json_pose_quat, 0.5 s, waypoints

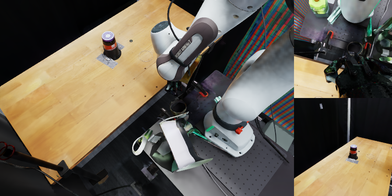R 220 42 76, -34 -9 -94, -31 95 2, 33. Camera -18 439 851, 35 -30 -89, -65 -76 0
{"arm": {"position": [0.220, 0.042, 0.076], "rotation": [0.176, 0.158, -0.971, 0.017], "gripper": 0.033}}

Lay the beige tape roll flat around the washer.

{"arm": {"position": [0.190, 0.029, 0.009], "rotation": [0.183, 0.156, -0.970, 0.027], "gripper": 0.034}}
